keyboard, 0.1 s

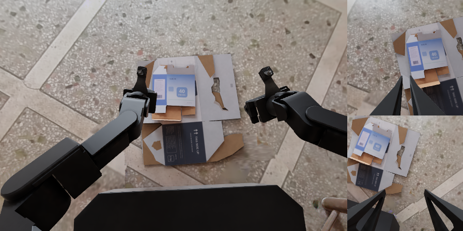R 286 720 214, -13 94 32, 93 0 38, 83. L -71 811 269, 7 85 52, 99 -1 -13, 15. Camera 950, 3 97 24, 100 -4 0

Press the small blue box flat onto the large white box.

R> x1 L> d3 f12 w6 i1 q1 x12
